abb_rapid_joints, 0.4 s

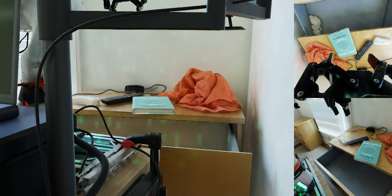R joints -9 -55 -7 -160 -7 121 -11, 327 -101 347, 26 -9 -96, 2 100 -8, 83. Camera -666 -543 280, 92 34 -19, 35 -94 1
MoveAbsJ [-9.3,-55.5,-7.3,-159.6,-6.7,121.0,-11.2], vmax, fine, tool0;
g_MoveTo 83.4;

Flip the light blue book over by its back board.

MoveAbsJ [-10.3,-46.0,-11.4,-160.1,5.2,119.0,-20.0], vmax, fine, tool0;
